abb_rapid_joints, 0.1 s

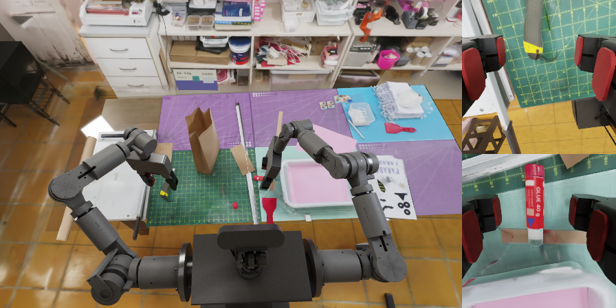R joints 11 99 105 36 -8 63 -64, 504 -135 32, 2 12 -99, 98 -19 -1, 106. L joints -42 59 45 -89 -127 74 -26, 450 399 115, 0 0 -100, -25 -97 0, 106. Camera -90 37 1325, 50 1 -86, -3 -100 -2
T_ROB_R: MoveAbsJ [10.6,99.3,105.3,35.9,-7.7,63.1,-64.4], vmax, fine, tool0;
T_ROB_R: g_MoveTo 106.0;
T_ROB_L: MoveAbsJ [-42.0,58.9,45.4,-88.5,-127.0,74.5,-26.0], vmax, fine, tool0;
T_ROB_L: g_MoveTo 106.0;

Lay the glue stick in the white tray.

T_ROB_R: MoveAbsJ [9.9,99.3,105.1,36.8,-7.8,61.3,-64.5], vmax, fine, tool0;
T_ROB_R: g_MoveTo 105.9;
T_ROB_L: MoveAbsJ [-42.4,59.0,45.2,-89.6,-126.9,74.1,-26.7], vmax, fine, tool0;
T_ROB_L: g_MoveTo 105.6;
